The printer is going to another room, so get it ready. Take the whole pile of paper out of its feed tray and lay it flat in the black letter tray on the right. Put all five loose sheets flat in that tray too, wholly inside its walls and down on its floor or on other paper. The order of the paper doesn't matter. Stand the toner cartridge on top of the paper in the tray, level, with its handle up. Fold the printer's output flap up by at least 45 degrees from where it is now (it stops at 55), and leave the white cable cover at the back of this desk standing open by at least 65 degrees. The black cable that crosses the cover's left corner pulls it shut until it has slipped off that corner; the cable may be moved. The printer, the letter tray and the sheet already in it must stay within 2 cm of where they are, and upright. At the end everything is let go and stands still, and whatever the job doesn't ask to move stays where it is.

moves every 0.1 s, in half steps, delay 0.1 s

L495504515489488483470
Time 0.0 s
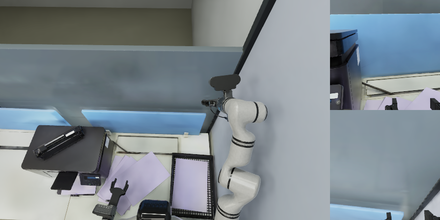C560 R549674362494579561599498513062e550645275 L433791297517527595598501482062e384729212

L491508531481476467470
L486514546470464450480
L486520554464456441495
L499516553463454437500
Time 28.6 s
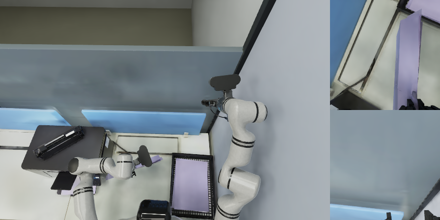C560 R549674362494579561599498513062e550645275 L454756306493598517534518408009e412692295

L551474511506560499492e506454499
L554480508506562499492e502456498
L551478509509562498492
L550482505509560496492
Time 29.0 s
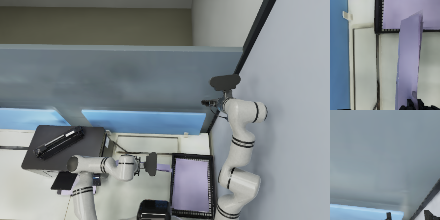C560 R549674362494579561599498513062e550645275 L464751308502598522490522403009e414686295

L553484503510560494492
L553490501510560492492
L551494499510558490492
L552498495511558488492
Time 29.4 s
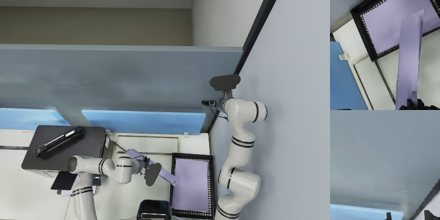C560 R549674362494579561599498513062e550645275 L475748309516596525449530419009e413687295

L552498495511558486492
L555500492509558486492
L559500492509558486492
L570500487508556483492
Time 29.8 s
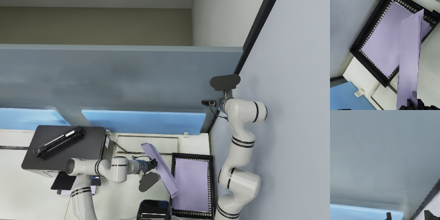C560 R549674362494579561599498513062e550645275 L486748308535591521423541452009e409693294

L577502484506556481492
L576502482504546482492
L570502479499536485492
L581504475499536485492
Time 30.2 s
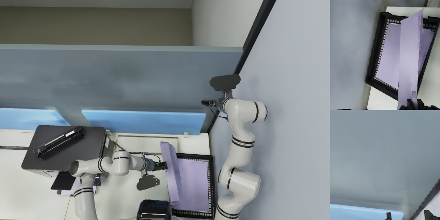C560 R549674362494579561599498513062e550645275 L500748305551586510416552485009e412701294

L596504474499536485492
L606506472499528485492
L612508473499520487492
L601510477500510492492
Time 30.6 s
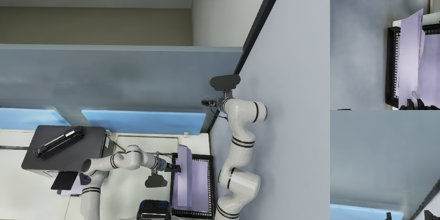C560 R549674362494579561599498513062e550645275 L519749301560580498420560503009e422705296

L590510483499504494492
L585520484e569520495
L585530486501502496492e570524489
L580540483
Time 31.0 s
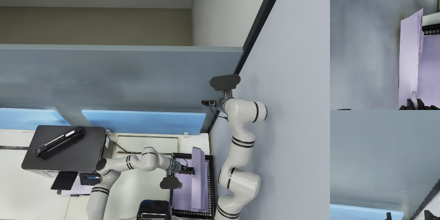C560 R549674362494579561599498513062e550645275 L537753299562578497422562504009e436708296

L569546486
L556544490
L547540490
L528522494
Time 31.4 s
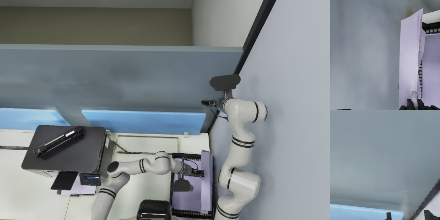C560 R549674362494579561599498513062e550645275 L548761298563578496423563505009e445712293

L511506494
L504498499
hold
hold
